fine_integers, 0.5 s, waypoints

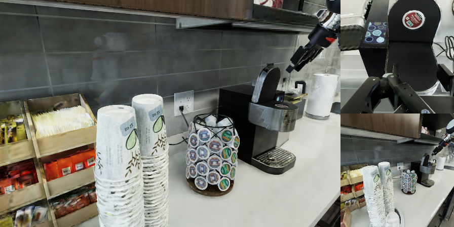R 574 -293 444, 54 -1 -84, -2 100 -2, 59. Camera 179 529 528, 80 -52 -31, -55 -84 -1
57375,-29336,44372,-296,25747,-235,5913

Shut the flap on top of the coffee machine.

57786,-28955,44152,-187,25694,61,6015
